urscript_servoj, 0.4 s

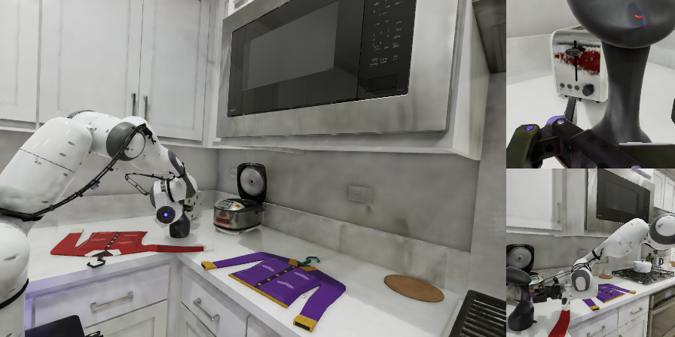R joints 5 28 27 -109 142 143 15, 651 449 170, 59 80 -9, 81 -59 0, 87. Camera 29 -705 440, 70 71 -4, 71 -70 7
servoj([0.0855, 0.4828, 0.4709, -1.8946, 2.4719, 2.4924, 0.2652])
rq_move(0)

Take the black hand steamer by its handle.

servoj([0.1301, 0.5752, 0.4637, -1.7713, 2.4727, 2.5455, 0.2430])
